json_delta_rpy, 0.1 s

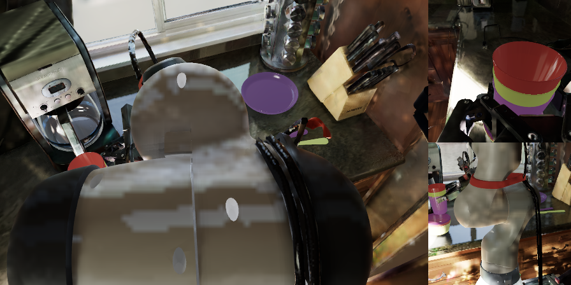R 439 116 357, 10 91 -40, 99 -11 -1, 75. Camera -6 -8 1007, 56 -20 -80, -33 -94 0

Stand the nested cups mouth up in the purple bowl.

{"arm": {"position": {"x": 0.2, "y": 2.8, "z": 0.4}, "rotation": {"roll": 0.6, "pitch": -0.1, "yaw": 0.2}, "grip": 0.40}}
